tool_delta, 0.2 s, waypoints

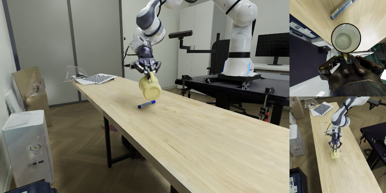R 26 103 744, 16 61 -78, 98 -1 20, 17. Camera 266, 0 26 97, 100 0 0

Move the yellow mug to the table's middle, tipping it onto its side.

R485499515487486492483
